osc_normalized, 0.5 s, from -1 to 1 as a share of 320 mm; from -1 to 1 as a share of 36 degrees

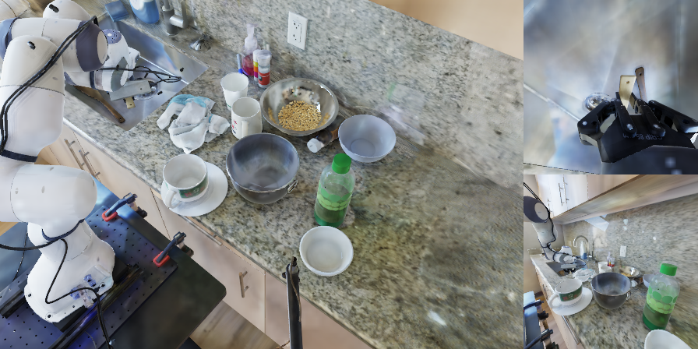R 521 484 75, 10 25 -96, -88 47 3, 26. Camera -66 -632 1181, 45 37 -81, 63 -78 -1

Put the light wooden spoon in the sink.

[0.005, 0.013, -0.092, 0.000, 0.000, 0.000, 1.00]
